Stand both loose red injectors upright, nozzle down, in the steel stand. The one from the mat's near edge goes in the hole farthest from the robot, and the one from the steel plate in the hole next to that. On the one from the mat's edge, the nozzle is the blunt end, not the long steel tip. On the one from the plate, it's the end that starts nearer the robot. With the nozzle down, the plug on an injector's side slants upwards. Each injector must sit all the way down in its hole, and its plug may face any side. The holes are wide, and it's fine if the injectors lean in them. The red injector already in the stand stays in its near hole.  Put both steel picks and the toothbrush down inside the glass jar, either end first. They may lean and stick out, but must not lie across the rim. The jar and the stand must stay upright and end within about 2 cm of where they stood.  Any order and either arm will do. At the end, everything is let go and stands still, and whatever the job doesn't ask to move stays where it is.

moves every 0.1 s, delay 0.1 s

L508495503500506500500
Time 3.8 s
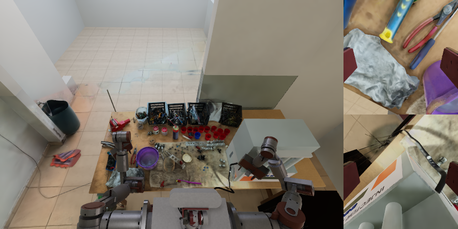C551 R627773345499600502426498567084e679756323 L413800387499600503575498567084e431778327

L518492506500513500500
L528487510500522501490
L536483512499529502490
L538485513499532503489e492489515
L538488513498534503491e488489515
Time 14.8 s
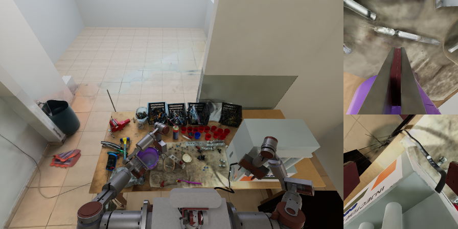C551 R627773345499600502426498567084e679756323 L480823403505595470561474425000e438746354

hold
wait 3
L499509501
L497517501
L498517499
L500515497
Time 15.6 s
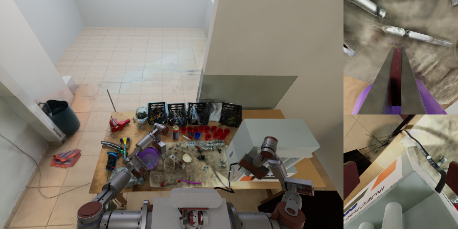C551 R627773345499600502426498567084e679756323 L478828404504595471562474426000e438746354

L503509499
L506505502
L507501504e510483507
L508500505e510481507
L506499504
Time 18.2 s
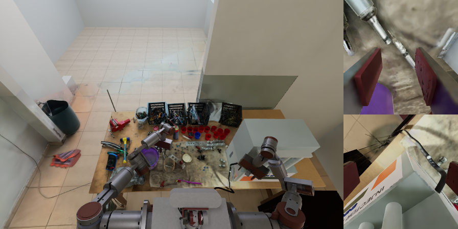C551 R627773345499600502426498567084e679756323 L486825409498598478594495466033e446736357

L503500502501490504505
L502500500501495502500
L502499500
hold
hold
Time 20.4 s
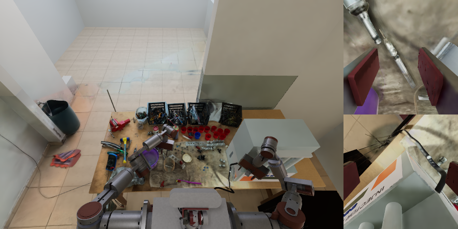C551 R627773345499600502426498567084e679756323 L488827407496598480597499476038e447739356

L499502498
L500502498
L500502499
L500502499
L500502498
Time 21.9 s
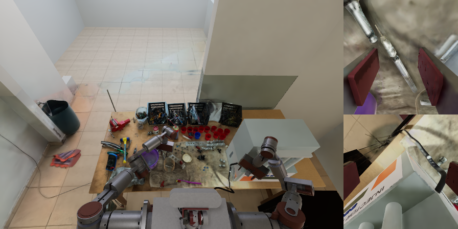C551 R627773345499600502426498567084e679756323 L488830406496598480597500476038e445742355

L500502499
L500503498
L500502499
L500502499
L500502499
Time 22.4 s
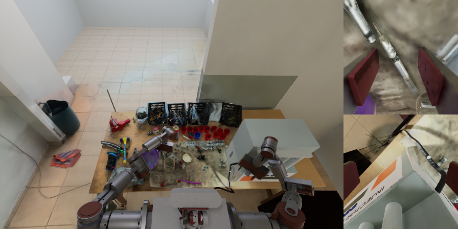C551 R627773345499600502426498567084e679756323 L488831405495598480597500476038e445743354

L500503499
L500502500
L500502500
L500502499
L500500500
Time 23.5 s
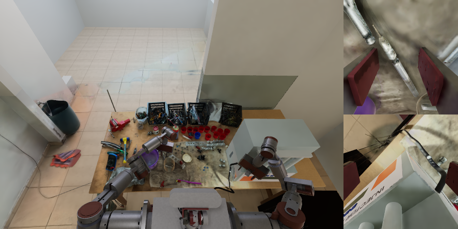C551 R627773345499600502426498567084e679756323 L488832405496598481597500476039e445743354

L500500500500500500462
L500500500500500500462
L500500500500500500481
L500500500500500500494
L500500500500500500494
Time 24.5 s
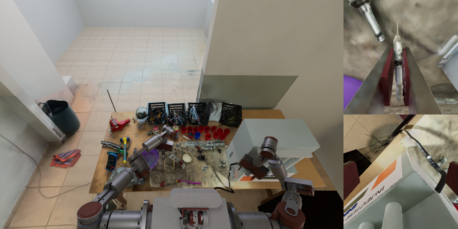C551 R627773345499600502426498567084e679756323 L488825407494598483597501475007e444742355

L507445507522507501494
L506445499525506501494
L509448485525503499494e486533483
L512450475525500497494e498540476
L514457465524499493494
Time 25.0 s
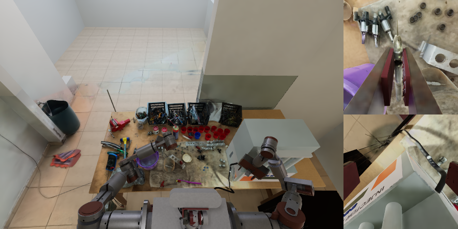C551 R627773345499600502426498567084e679756323 L492796405494596527595514471007e430754351

L515460460524499490494
L512470461521499488494e503539468
L510477464518499487494e520556445
L507498473512498490494
L505515484507498492494
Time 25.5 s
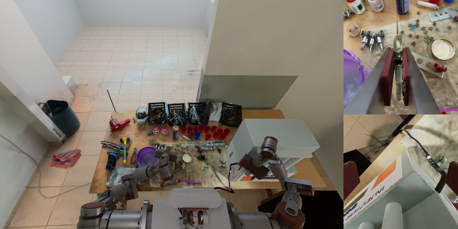C551 R627773345499600502426498567084e679756323 L499778386510578562597505478007e432775333

L502521492503500496494
L501523497e503520467
L500513500e507512478
L501504499
hold
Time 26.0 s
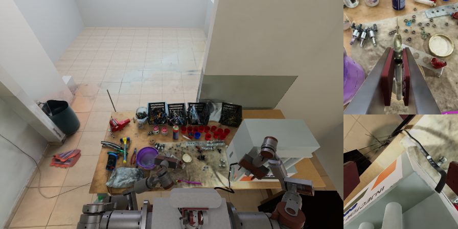C551 R627773345499600502426498567084e679756323 L499787382514575565598501478007e433788315

hold
L501509502
L502519504
L502528501e501514471
L500533498e503517462
L501535495
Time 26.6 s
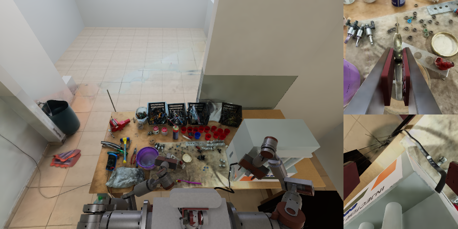C551 R627773345499600502426498567084e679756323 L500796384514574566598501478007e432791308

L501533497
L500524498e503509474
L500517498e509508474
L500509499500499500514
L500502500500499500507
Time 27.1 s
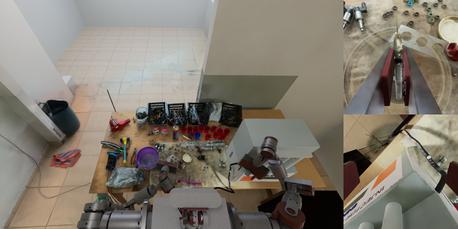C551 R627773345499600502426498567084e679756323 L500809382514574566598501478011e432796296

hold
hold
hold
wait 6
R492500498500500502500e494504503
R471499493499500506500e477513509
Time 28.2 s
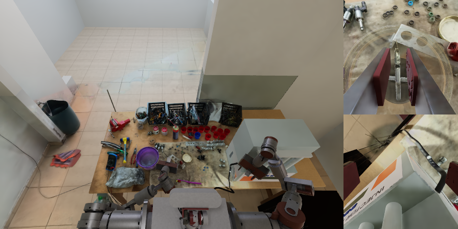C551 R627773345499600502426498567085e676757324 L500809382513574566598501479015e432796295

R446498485498499512500e455524516
R427495476497499517500e435533516
R420491467494500520500e421535511
R420486461491500522500e413534504
R428481459490501522500e413529495
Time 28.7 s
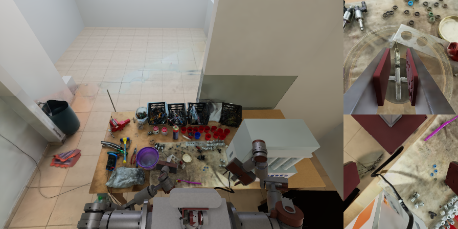C551 R594770333471596495430482570084e649770329 L500809382513574566598501479015e432796295

R439480460489501520500e420522489
R455482468491501515500e437514488
R475489480494500509500e463507491
R491496492498500504500e486503496
R498499499
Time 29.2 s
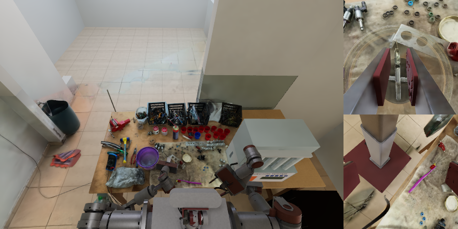C551 R570762318446582483438475574084e616779326 L500809382513574566598501479015e433796295

hold
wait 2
R497504509500502498500 L500491500
R494508518500504497500 L500481501
R489514532501508495493e533497505 L498471498499500500500
R486519544502512493493e540493509 L496465495498499500500e524494505
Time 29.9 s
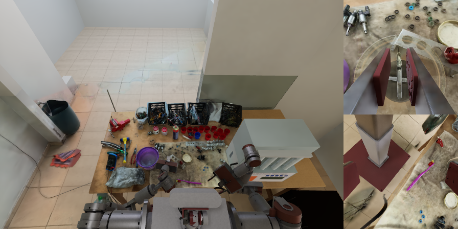C551 R567764323447584485441476577083e618779325 L499804382513575565598501480015e436795297

R488523551503514492491 L482469499492491499500e533489512
R489526553503515493492 L469475503486483498500
R491526554504517495489e519497502 L458484508484481496500
R493526555505518496491e517498501 L450492512483481494500
R496525555505519497489 L447496512483481494500e488483539
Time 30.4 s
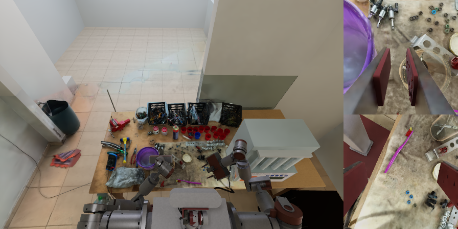C551 R561777351456590505463477590067e632777327 L484791384502587550600495504015e449788307

R496524555505519499491 L446497511483481494500e477483542
R496524556504521501487 L442495512482481496500
R497524555503522502489 L444493510480479496500
R496524554502522503489 L449492508480480496500e482473539
R496525554500523505492 L454491508481482496500e474472538
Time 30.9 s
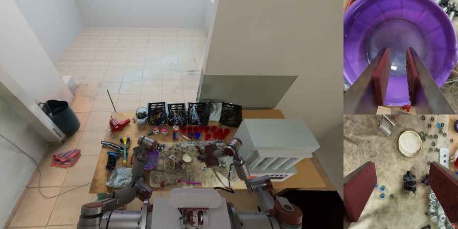C551 R560790383462588528501470595048e633779325 L454789389498599515590495544015e444777326

R497528553498523506500 L464493506486487497500
R499530552497523506500 L476494505491491498500
R502533548495522507500 L489497502495496499500
R505536546494521508500 L498499501e486498504
R506537538495517506500 Le483501502
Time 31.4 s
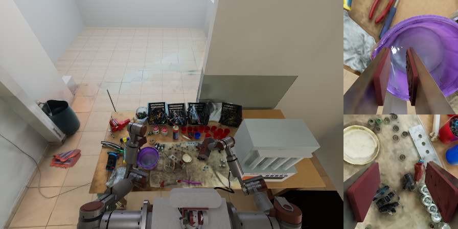C551 R560807410467586538544478587043e626782323 L441787391502600496580501560015e437768338

R505538531496512504500
R502531519498506502500
R498522509
R498512503 Le488500501
R500503501 Le489500501
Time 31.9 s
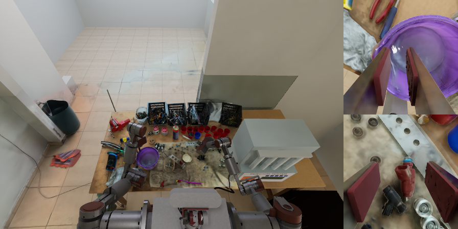C551 R561822422468586539559485580043e622782323 L441787391501600495580502560015e433769338

R500500500
hold
hold
hold
hold
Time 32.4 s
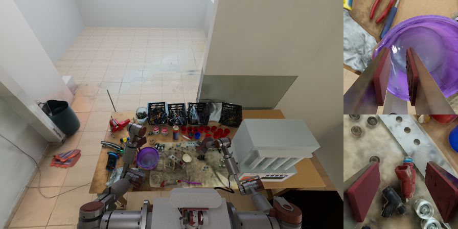C551 R561823422468586540559485580043e622782323 L441787391501600495580502559015e431769338

hold
hold
hold
R499506503500502500494
R498512506500504500494
R498514506
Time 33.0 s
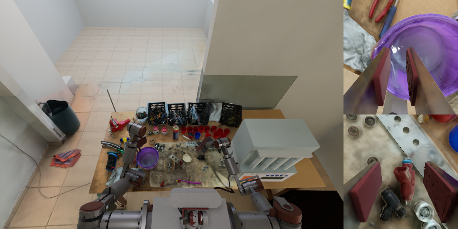C551 R561824423469586540560485579039e621782323 L441787391502600495580502559015e431769339

R498513505500502500500
R498511504
R498510503
R500505502500500500462
R500501500500500500462
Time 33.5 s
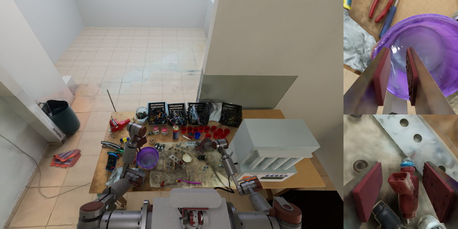C551 R560830426470586541562485577032e619782323 L441787391502600495580502559015e431769339

R500500500500500500475
R500499500500500500475
R500500500500500500475
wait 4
R500490500
R499481499
R496478489500494499490
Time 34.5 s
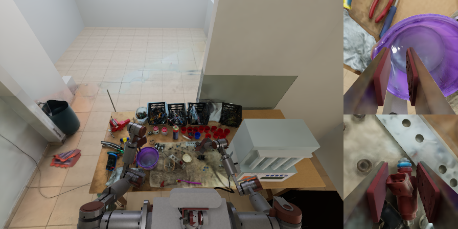C551 R559829425470586541562485577026e619782323 L441787391502600495580502559015e431769339

R492477480501489497490
R488480465502483495490
R484483453502477494490
R485490447500474495490
R487495446498473495490
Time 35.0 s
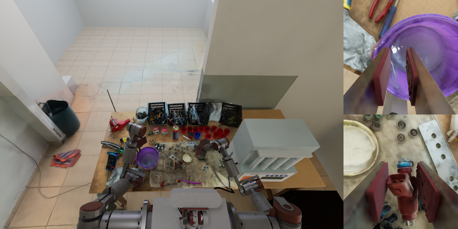C551 R553817408465588533534479592026e622783322 L441787391502600495580502559015e431769339

R488497444497473496490
R489498444497472498490
R492501443497470500490
R493503444496469501490
R495512449495472504490
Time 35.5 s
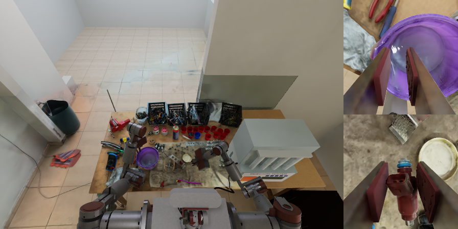C551 R547816377457590506478483596026e628784319 L441787391502600495580502559015e431769339

R497520455495475508490
R499525471496486506490
R500527487498495503490
R500521495
R500514499
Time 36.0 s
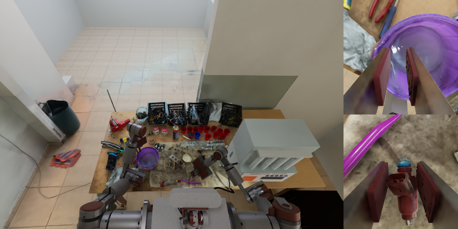C551 R545827361451586487451485586026e632788313 L441787391502600495580502559015e431769339

R500506500
hold
R500500500500500500514
R500500500500500500514
R500500500500500500508
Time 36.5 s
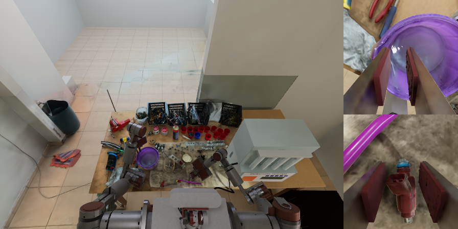C551 R545829361451586487451485586036e632788311 L441787391502600495580502559015e431769339

hold
hold
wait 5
R501490497 L509500497501504501500
R503479494 L519501494502509501500
R507466491500501499500 L532503491504515500506
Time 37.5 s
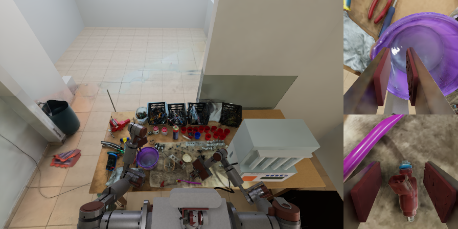C551 R546827359451586486450486586040e633788312 L443786391500600497583502556015e431769338

R510455490500502498500 L544503488506521500506e502508493
R514447491500503498500 L552504487507524498508e498508494
R518442491500505497500 L556505488508527496506
R519445492500505497500 L556506488508527495508
R518448494500505498500 L557506488509526493506
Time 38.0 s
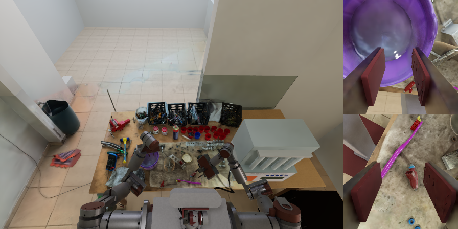C551 R553801354454588488456489589040e634784318 L469789385505599509599494516028e433774334

R513462496500503498500 L556508486510524491507e490510491
R508474497500502499500 L555510484511523491506e485511491
R503487499 L553512482512523491506
R500497500 L553513480512522490505
L553515480513521489500
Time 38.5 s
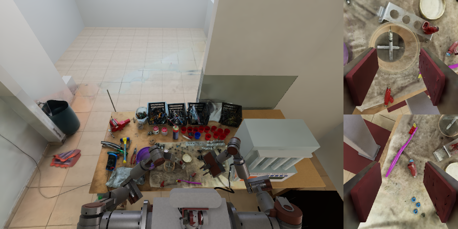C551 R558785353455589491461490592040e633779326 L500793377530593522592479467041e431780327

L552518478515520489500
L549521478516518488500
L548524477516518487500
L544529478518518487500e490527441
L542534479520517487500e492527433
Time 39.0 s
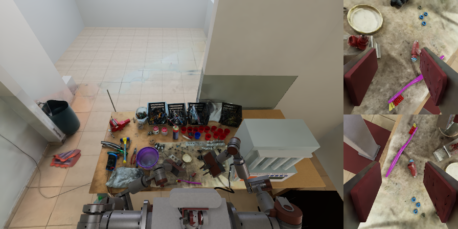C551 R558785353455589491461490592040e633779326 L528804366560574532566477428042e423791310

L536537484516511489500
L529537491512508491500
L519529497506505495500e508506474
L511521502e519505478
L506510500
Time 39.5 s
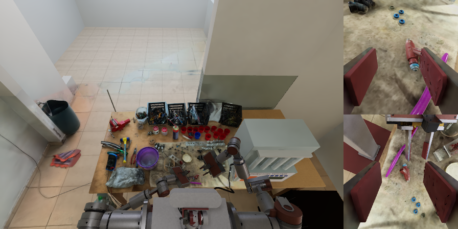C551 R558785353455589491461490592040e633779326 L543821361575556535549488414042e421799288

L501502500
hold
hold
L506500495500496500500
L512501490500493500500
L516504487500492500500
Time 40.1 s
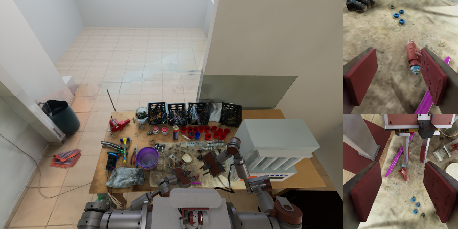C551 R558785353455589491461490592040e633779326 L546823360574555538553487416042e427799282

L517506488500491500500e538499456
L514511493500495500500e525498474
L510513499
L506511502
L505509502
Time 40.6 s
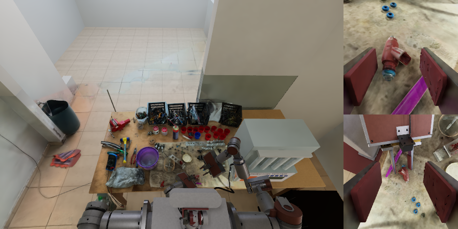C551 R558785353455589491461490592040e633779326 L553828356570556544560487421042e439799268

L502505502500500500460
L500501501500500500460
L500500500500500500470
L500500500500500500470
L500500500500500500470
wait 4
L495491499
L490483497
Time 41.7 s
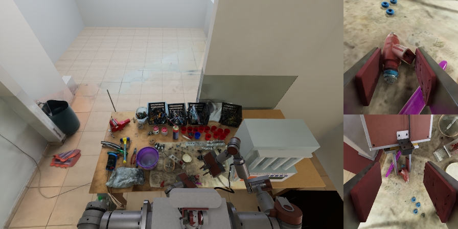C551 R558785353455589491461490592040e633779326 L553828357570555544560487421031e440799269

L482472503490494501490
L475465509481489501490
L473462516476485502490
L470465522473482504490e532487548
L472468527473481505490e527481566
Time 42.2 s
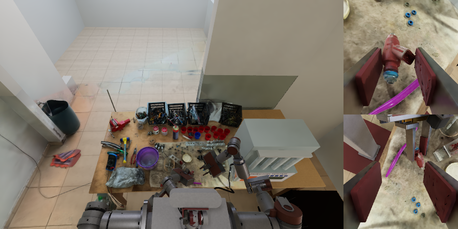C551 R558785353455589491461490592040e633779326 L541813361560571537574467441031e449796277

L472472534474482507490
L473477535474481508490
L472480537475481509490e494461587
L473485537475481510490e491457579
L474489537475481510490
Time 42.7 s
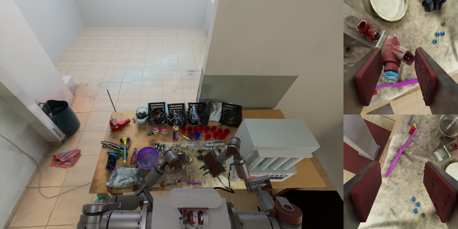C551 R558785353455589491461490592040e633779326 L526802378538592513592462495031e455780316

L477494530475481510490
L480496525475480510490e494448552
L488498516477483509490e495449545
L492500510479485509490
L496506506485489507490
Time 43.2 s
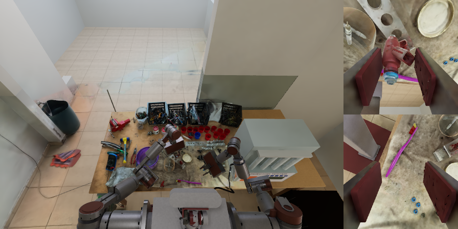C551 R558785353455589491461490592040e633779326 L515802390521595478591490541031e454756344

L498512504491494504490
L499517501496497502490
L500519500
L500512500e492497505
L500503500e492495506
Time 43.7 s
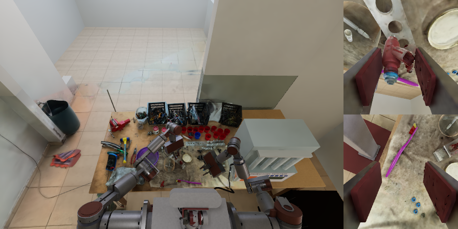C551 R558785353455589491461490592040e633779326 L515809391518593468587500550031e455746349

hold
hold
hold
L499503502
L498507503
L499506502
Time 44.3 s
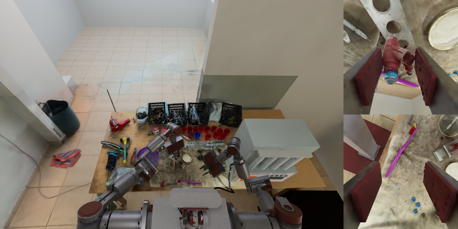C551 R558785353455589491461490592040e633779326 L515810391518593468587500550031e453745351

L499506502e493492507
L499507502e492491508
L498505502
L499505502
L499508501
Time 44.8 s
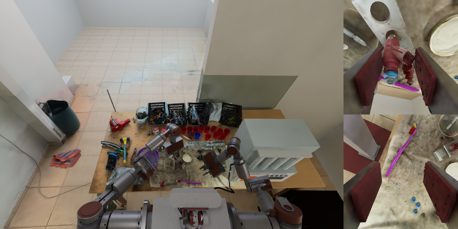C551 R558785353455589491461490592040e633779326 L514814393518593468587500550031e451743353

L499509501e497493504
L499509502e497491506
L498506502
L499505501
L499508502
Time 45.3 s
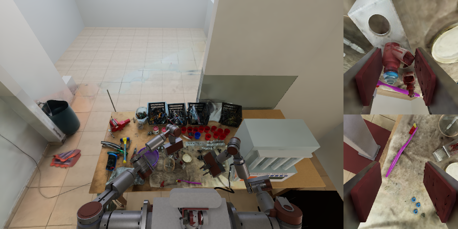C551 R558785353455589491461490592040e633779326 L514818393518593468587500550031e450741354

L500506501
Le499494503
Le498494503
hold
hold
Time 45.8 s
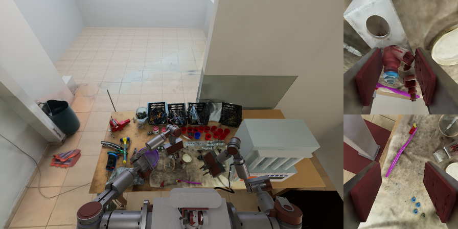C551 R558785353455589491461490592040e633779326 L514819393519593468587500549031e450739355

hold
hold
hold
L500500500500500500514
L500500500500500500508
hold
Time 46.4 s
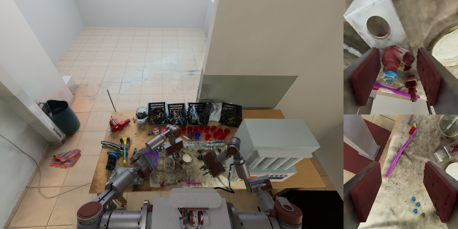C551 R558785353455589491461490592040e633779326 L514819394518593468587500549039e450739355

hold
hold
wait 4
L499490502
L498479504
L497474505506502500500
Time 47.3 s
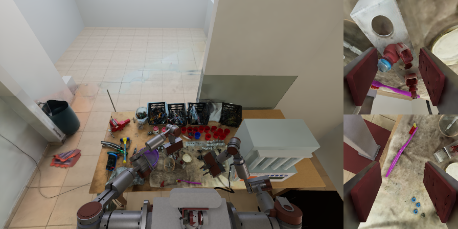C551 R558785353455589491461490592040e633779326 L513817394518593468587500550040e448740355

L497471506513503501500
L498475505523505502500
L498481504530507503500
L494484500533508504500
L492482499535509504500e479539480
